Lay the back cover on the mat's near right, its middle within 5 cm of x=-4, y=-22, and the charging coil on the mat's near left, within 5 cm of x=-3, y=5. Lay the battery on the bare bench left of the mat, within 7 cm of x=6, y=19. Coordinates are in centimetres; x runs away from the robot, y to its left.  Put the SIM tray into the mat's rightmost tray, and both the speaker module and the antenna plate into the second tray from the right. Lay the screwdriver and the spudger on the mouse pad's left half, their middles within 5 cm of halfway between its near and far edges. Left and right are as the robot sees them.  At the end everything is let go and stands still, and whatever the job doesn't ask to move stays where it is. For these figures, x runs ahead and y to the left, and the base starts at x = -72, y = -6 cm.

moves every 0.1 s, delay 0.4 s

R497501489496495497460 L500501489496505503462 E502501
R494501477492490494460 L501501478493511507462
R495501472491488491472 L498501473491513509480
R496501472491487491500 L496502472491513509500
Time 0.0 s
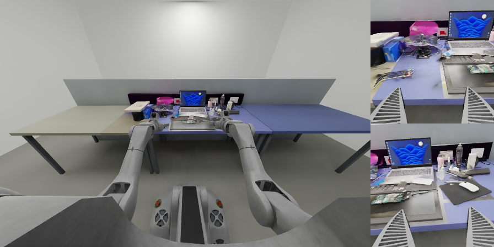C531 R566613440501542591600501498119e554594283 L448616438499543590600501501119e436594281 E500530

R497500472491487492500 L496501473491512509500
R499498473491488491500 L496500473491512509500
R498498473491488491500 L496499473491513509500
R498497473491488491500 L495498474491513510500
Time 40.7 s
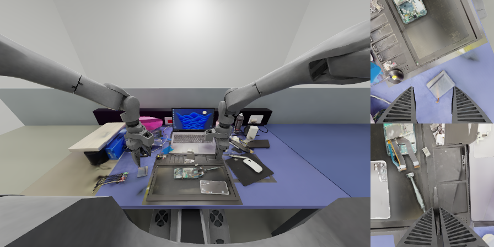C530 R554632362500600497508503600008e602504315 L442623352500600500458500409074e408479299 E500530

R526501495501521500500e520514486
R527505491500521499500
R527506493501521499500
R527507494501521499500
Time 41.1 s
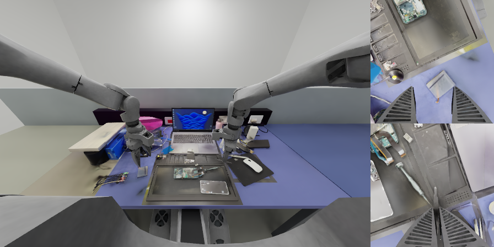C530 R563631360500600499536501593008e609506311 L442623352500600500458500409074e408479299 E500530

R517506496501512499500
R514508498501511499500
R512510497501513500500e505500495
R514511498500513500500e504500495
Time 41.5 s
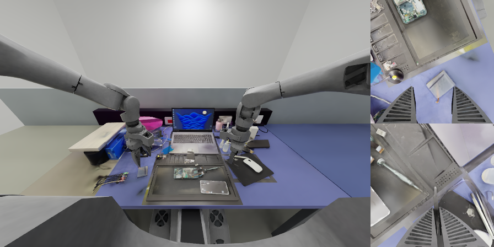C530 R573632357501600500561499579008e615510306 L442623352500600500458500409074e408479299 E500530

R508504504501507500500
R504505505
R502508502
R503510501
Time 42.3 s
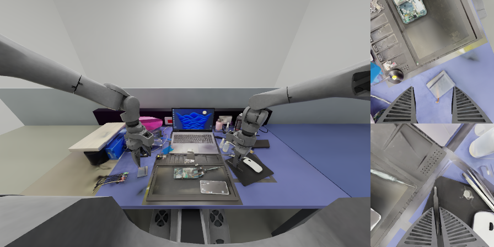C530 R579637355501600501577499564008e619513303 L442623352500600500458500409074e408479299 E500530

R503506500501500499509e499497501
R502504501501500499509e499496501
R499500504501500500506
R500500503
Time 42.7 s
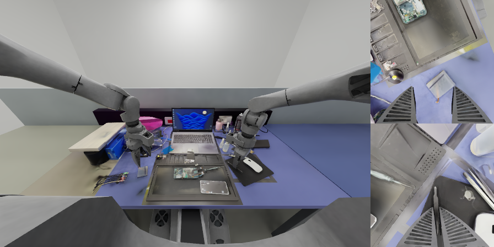C530 R580640355501600501577499564008e619514303 L442623352500600500458500409074e408479299 E500530

R500500503
R501500503
R501500502
hold
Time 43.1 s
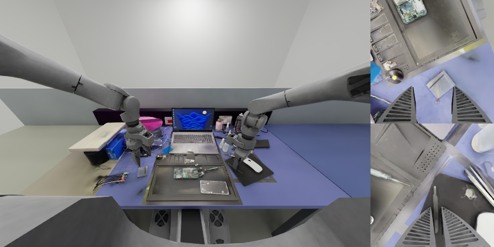C530 R581642355501600501577498563016e618513303 L442623352500600500458500409074e408479299 E500530

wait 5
R499490500500497500507
R498480500500494500507
R493478499499488500500
R489482499499483500500
R483486497500481500500
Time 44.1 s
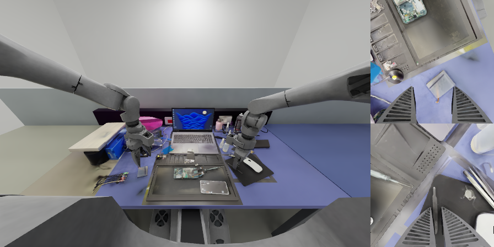C530 R581641355501600501577498564017e618513303 L442623352500600500458500409074e408479299 E500530

R480489497500481500500
R478492497499481500500
R477494498499480500500
R478497497499480500500
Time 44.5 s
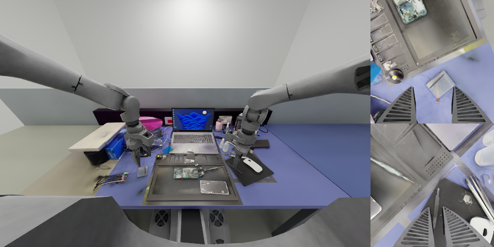C530 R578634356501600501564498577022e618509303 L442623352500600500458500409074e408479299 E500530

R477498497499480501500
R477499497500481501500
R477499497500481500500
R478500496499480500500
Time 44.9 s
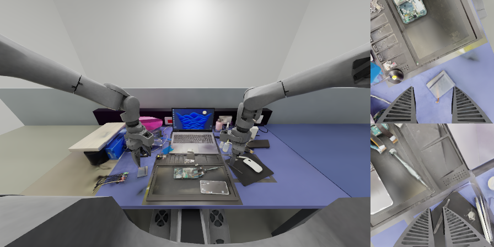C530 R570631355501600501541499591022e615505306 L442623352500600500458500409074e408479299 E500530

R478500496499480500500
R477501496499480500500
R477502496499480500500e491500507
R479503496499481501500e492502507
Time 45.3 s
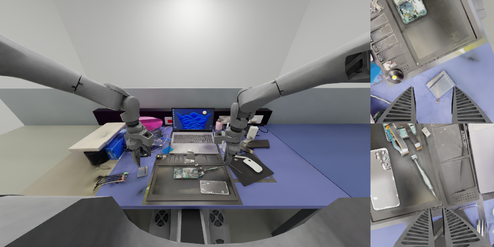C530 R562631355500600501516499599022e611501308 L442623352500600500458500409074e408479299 E500530

R480505494499484501500
R485505494499488500500
R490507494499494500500
R493508495
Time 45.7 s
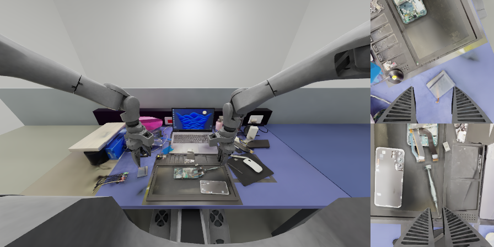C530 R554631355500600501488499599022e607499311 L442623352500600500458500409074e408479299 E500530

R493508497
R493507499
R494507498499499500500
R494507498
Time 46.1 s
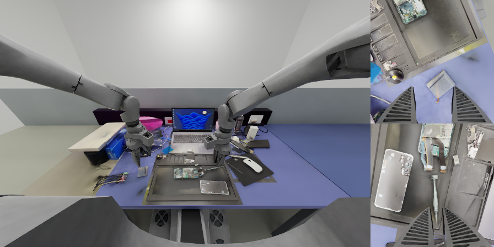C530 R549632354500600500475500597022e604500313 L442623352500600500458500409074e408479299 E500530

R494506498
R496504498
R498502498
R498501499
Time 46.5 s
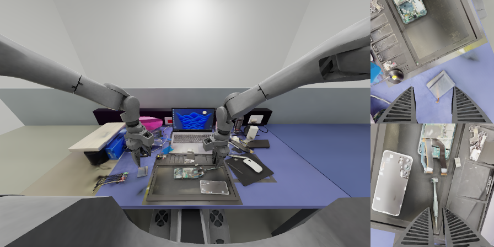C530 R547634354500600500474500596022e603501314 L442623352500600500458500409074e408479299 E500530

R498501499
R498501498
hold
hold
hold
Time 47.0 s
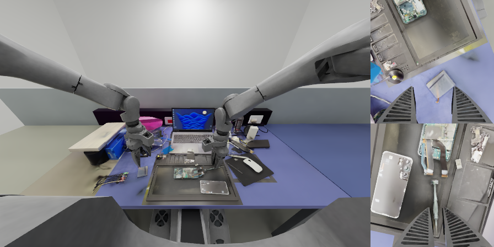C530 R547635354500600499473501596022e602502315 L442623352500600500458500409074e408479299 E500530

hold
R500505500
R500510500
R500512500
R500511500
R501508501
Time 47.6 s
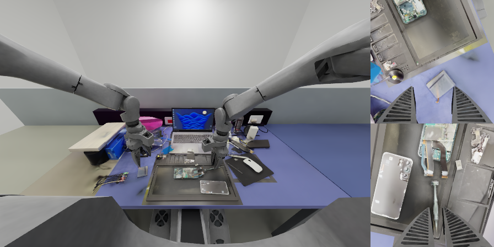C530 R546636353500600499473501596022e602502315 L442623352500600500458500409074e408479299 E500530

R501506501
R501504502
R501503502
R501501502
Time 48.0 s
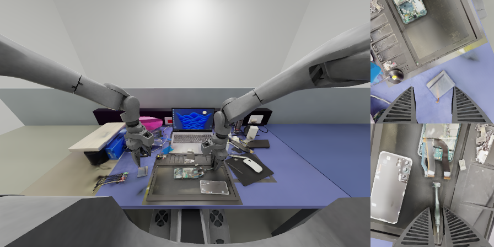C530 R546640353500600499474501596022e601505316 L442623352500600500458500409074e408479299 E500530

R501501502
R501500502501500500485
R501500502501500500485
hold
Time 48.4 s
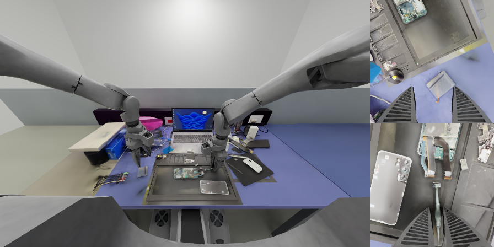C530 R546641353500600499474501596022e601506316 L442623352500600500458500409074e408479299 E500530

hold
hold
hold
R499498499
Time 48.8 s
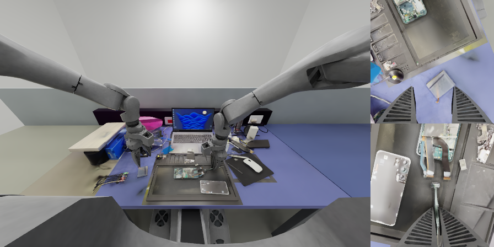C530 R546641353500600499473500596007e601506316 L442623352500600500458500409074e408479299 E500530

R498496498
R498483498
R497469499
R498476501
R499490502
R499498499
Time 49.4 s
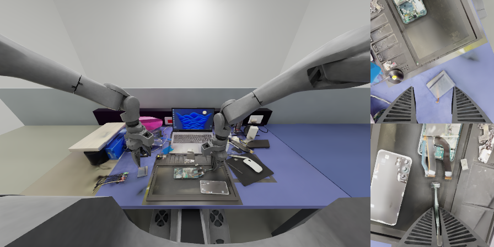C530 R546640352500600499473501596007e601505316 L442623352500600500458500409074e408479299 E500530

R499499499
R499499499
R499498499
hold
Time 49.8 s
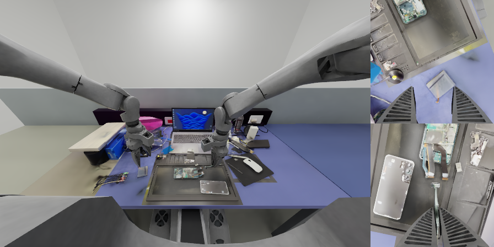C530 R545634353500600500473500596007e602501315 L442623352500600500458500409074e408479299 E500530

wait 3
R509496501500502500500 L513500505500507500485
R518492501500504500500 L525501510500513500485
R525494502500510500500 L532504512500517500493
R525496503500515500500 L532506511499519500500
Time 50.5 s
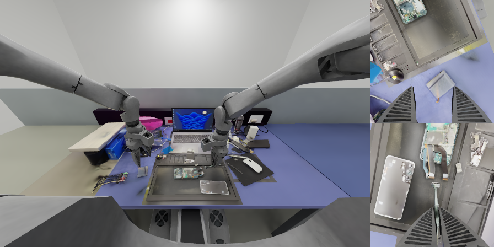C530 R545634353500600500473500596007e602501314 L442623352500600500458500409074e409479300 E500530

R519499502500512500500 L522505506499513500500
R519500503500512500500 L523505506499513501500
R523500503500515500500 L529504511500516501500
R520500504501512499500 L523504508500512500500e514509513
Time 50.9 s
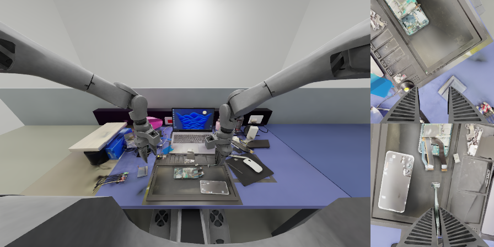C530 R551631353499600499483501598007e606500311 L452622357501600501443502418058e414479304 E500530

R520501504501512499500 L522506506499512500500e513511513
R523501503500516500500 L529505509499516500500
R519500503500512500500e512510492 L523505507499513501500
R520501504500512500500e511511492 L523505506499513501500
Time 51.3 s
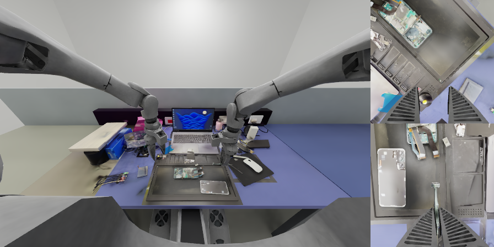C530 R559631353499600499501501600007e610501308 L462623361501600501428501431058e422481310 E500530

R523503502500515500500 L530504510500516500500
R519503501500512499500 L524504507500512500500
R518502501500512500500 L523505507499512501500
R522502502500516500500 L530504511500516500500
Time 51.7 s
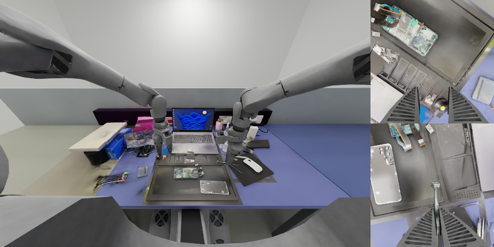C530 R566630354499600499518501598007e614503305 L471624364501600500417501444058e428484315 E500530

R519502502500512500500 L525505507500513500500e517514510
R519503502500512499500 L524506506499513500500
R523504501500515500500 L529506509499516500500
R520504501500512500500 L524505506499512500500
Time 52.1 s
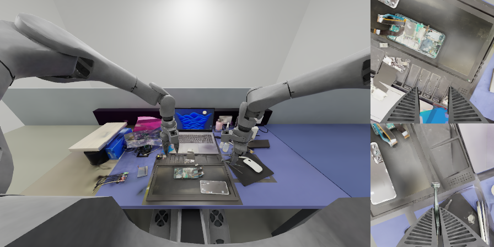C530 R573630354499600499536501593007e618506303 L481625369501600500408501461058e436487319 E500530

R519505501500513500500 L525506506499513501500
R522507501500515499500 L530505510500516501500
R519507501499512499500 L525505506500513500500
R515510500499509500500 L521508504499509500500
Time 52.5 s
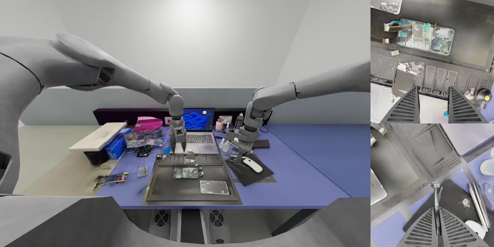C530 R581631355499600500552501585007e621508300 L491626373501600500402501480058e445493323 E500530

R514513501500509500500 L521508506500507500500
R514513500500508499500 L521509505500507500500
R511511500500507499500e500501500 L518507503499506500500
R507511499500504500500e499499501 L513509501499503500500
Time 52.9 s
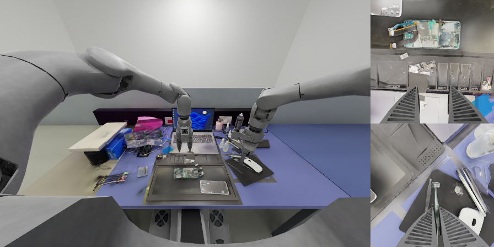C530 R587632356499600499566501575007e623511298 L500627377501600500400501497058e456498324 E500530

R504509502 L508511500
R501507504 L505510500
R502507502 L505508500
R503509500 L506508499
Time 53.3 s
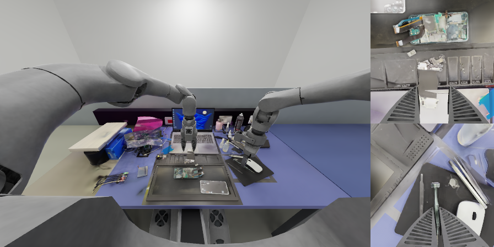C530 R591637355499600499573502568007e623513297 L507629379501600500400501505058e464505325 E500530

R503509500 L506508500
R504509500 L505508500
R504507501 L504506499
R503505501500499499510 L503503498
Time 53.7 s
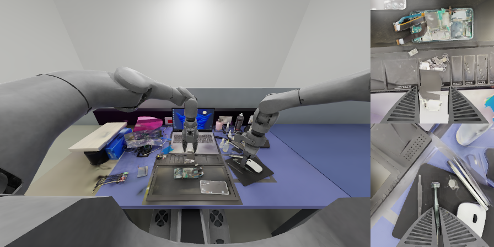C530 R591639356498600500574502568007e623513297 L509632380500600500400500505058e468508325 E500530

R503503500500499499510 L502501499
R502503499500500499508
R502503499
R502503499 L502501499
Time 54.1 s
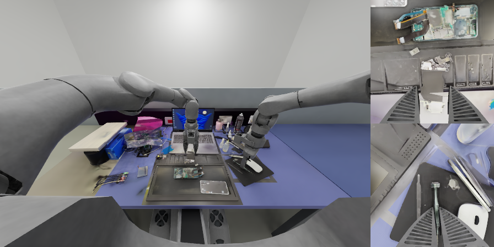C530 R591641356498600500574502568008e623514298 L510634380500600500400500505058e470511324 E500530

R501502499
hold
hold
hold
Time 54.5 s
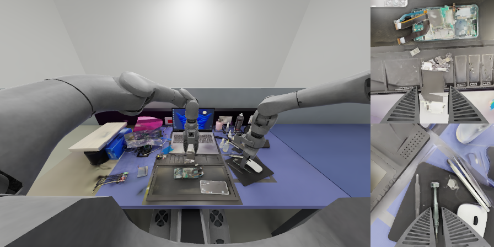C530 R592641356499600500574501568016e623514298 L510634380500600500400500505058e470511324 E500530

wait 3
R499488500 L499506500
R498476500500499500500 L499511500
R495474501500491500500 L499513500499501500500
R492478502500484500500 L499512499
R487483502500482500500 L499510498
R483485504501482501500 L500507499
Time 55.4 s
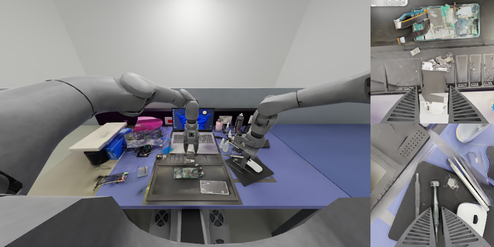C530 R592639356499600499573501568016e623513298 L510636380501600500400501505058e470512324 E500530

R482488503501481501500 L498504500
R481490503501481500500 L498503499
R480493503501481500500 L498502500
R480494502500481500500 L498501502
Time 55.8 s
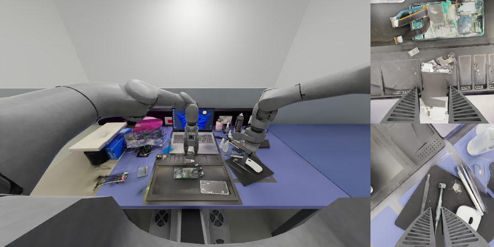C530 R589632356500600498559501581016e622508298 L511639380501600499400501506058e472515324 E500530

R480496502500481500500 L498501501
R480497503501481500500 L498501500
R480498501500481500500
R480497501500482500500
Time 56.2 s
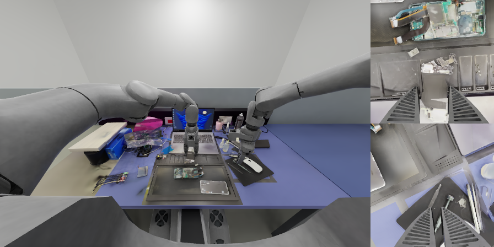C530 R582630356499600499536501593016e620504299 L511640380501600499400501506058e473516324 E500530

R488497501500489500500e498500502
R495498500500496500500e501503499 L499500501501500500488
L500500500501500500488
L501500500500500500492
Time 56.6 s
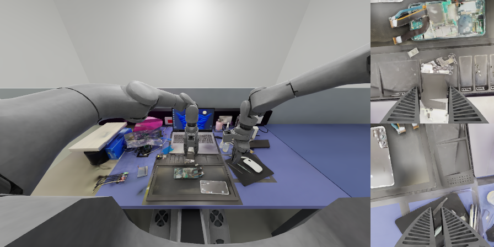C530 R574630357500600499511501599016e617501302 L511640380501600499400501507058e473516324 E500530

L502500501e502503500
L502500499
L502500498
L501496499
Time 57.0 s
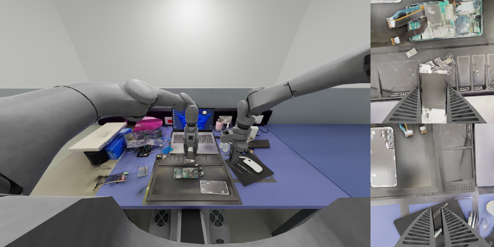C530 R572629357500600499504501600016e616501303 L510640380500600499400500507048e472515324 E500530

L501491498
L502488499
L504488501
L504489501
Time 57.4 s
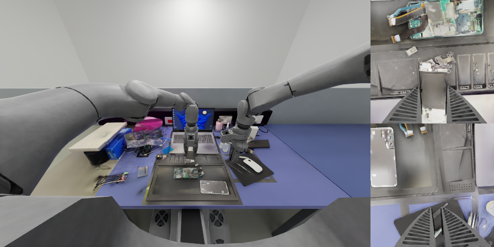C530 R572629357500600499504501600016e617501303 L510640380500600500400500506048e472516324 E500530

L503490500
L503490501
L503490501
L504492501
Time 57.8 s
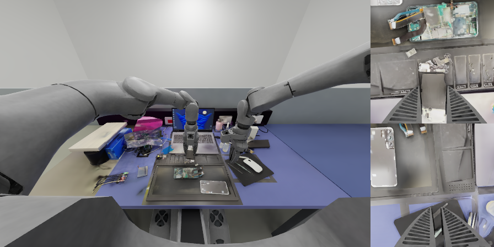C530 R572629357500600499504501600016e617501303 L509637380499600499400499507048e471513324 E500530

L504494501
L504496500
L504497500
L504498500
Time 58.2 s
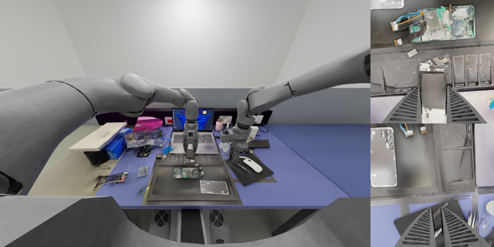C530 R572629357500600499504501600016e617501303 L509634380499600499400499507048e470511324 E500530

L504498500
L504498500
L502498500
hold
hold
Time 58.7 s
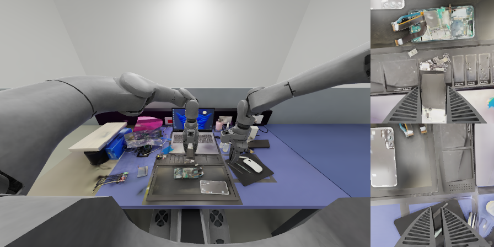C530 R572629357500600499504501600016e617501303 L509634380499600499400499507048e470511324 E500530

hold
hold
L495494492
L489487485
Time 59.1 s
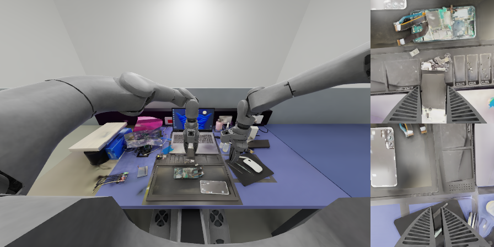C530 R572629357500600499504501600016e616501303 L510633380500600499400500507048e469510324 E500530

R491500501500497500500 L480488479
R482500501501494500500 L476492476499499500500
R478501501501493500500 L474495474
R475501501501492500500 L474497474
R472501501500492500500 L474499473499500500500
R470502501500491500500 L474499474
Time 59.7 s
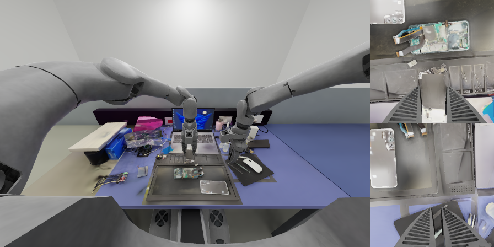C530 R570629357500600499502501600016e616501304 L506630372501600498400501507048e459502325 E500530

R471502501500492500500 L474499474
R471502501500492500500 L475499473499500500500
R472502501501492500500e487506511 L476499472e469494491
R471502500501491500500e487506511 L475500473499500500500e468496491
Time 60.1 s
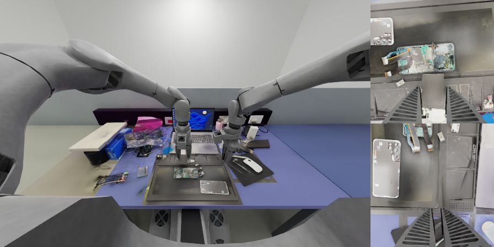C530 R560629358500600500492500600016e611501308 L497629360501600496400501507048e447494323 E500530

R473503498500492500500 L475500471
R473502499500492500500 L475500472499500500500
R472502502500491500500 L477500472498500500500
R471502502500491500500 L477502473
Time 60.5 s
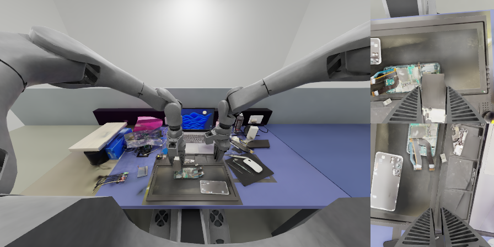C530 R548629359500600502480498598016e604502313 L488629349501600494400501507048e435489320 E500530

R471502501500492500500 L477503473
R472503501501492500500 L480509476499500500500
R475504501501492500500 L485514481
R478504500500493500500 L488516485e486512497
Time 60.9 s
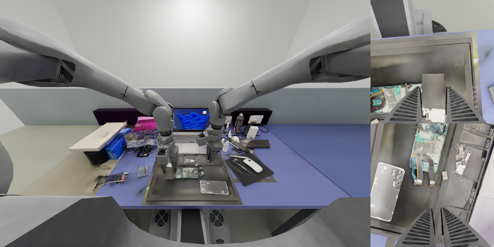C530 R538629359500600502469498595016e598503317 L479629337501600492400501507048e425488315 E500530

R482503500500495500500 L491514486e488512498
R487502501500497500500e494507503 L493511489
R491505501e496509503 L495510494
R494508500 L497510498
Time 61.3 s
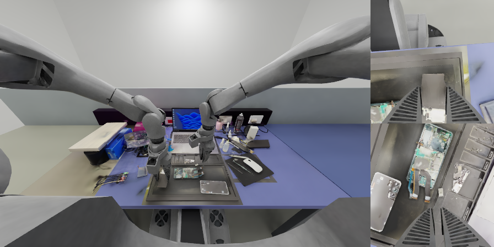C530 R528630360500600503460497591016e591504321 L472633329500600491400501507048e418488312 E500530

R495508500 L498510498
R494506502 L498510499
R495506502 L498509499
R494506502 L498509499
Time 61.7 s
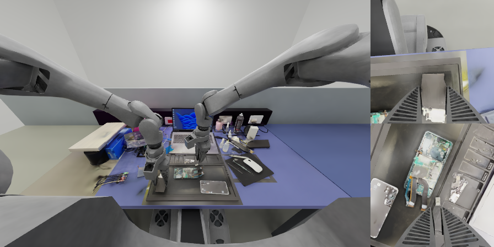C530 R523631359500600502456498590016e588506322 L470636326501600491400501507048e415491312 E500530

R494506501 L498509499
R496504501 L497507499
R498502501 L497504499500500500509
L498503500500500500509
